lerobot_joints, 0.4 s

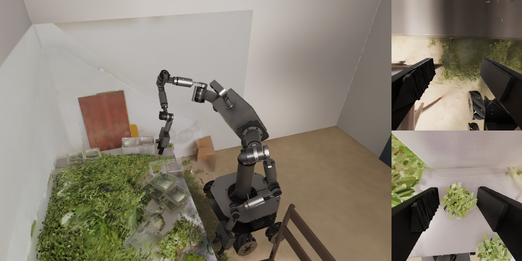R joints 55 61 -37 -95 83 61 102, 648 -232 17, 33 -4 -94, -14 -99 0, 57. L joints 69 101 -102 -81 13 43 -17, 464 444 -338, 35 0 -94, -2 -100 0, 72. Base. Camera 960 1337 1273, -29 -77 -56, -93 36 0
{"right_j1.pos": 55.0, "right_j2.pos": 61.5, "right_j3.pos": -37.5, "right_j4.pos": -95.2, "right_j5.pos": 83.0, "right_j6.pos": 61.0, "right_j7.pos": 102.2, "right_grip.pos": 79, "left_j1.pos": 69.1, "left_j2.pos": 101.3, "left_j3.pos": -101.8, "left_j4.pos": -81.2, "left_j5.pos": 12.6, "left_j6.pos": 43.2, "left_j7.pos": -16.7, "left_grip.pos": 100, "forward.pos": 0.0, "left.pos": 0.0, "turn_left.pos": 0.0}

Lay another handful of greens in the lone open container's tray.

{"right_j1.pos": 55.0, "right_j2.pos": 61.5, "right_j3.pos": -37.5, "right_j4.pos": -95.2, "right_j5.pos": 83.0, "right_j6.pos": 61.0, "right_j7.pos": 102.2, "right_grip.pos": 49, "left_j1.pos": 69.1, "left_j2.pos": 101.3, "left_j3.pos": -101.8, "left_j4.pos": -81.2, "left_j5.pos": 12.6, "left_j6.pos": 43.2, "left_j7.pos": -16.7, "left_grip.pos": 100, "forward.pos": 0.0, "left.pos": 0.0, "turn_left.pos": 0.0}
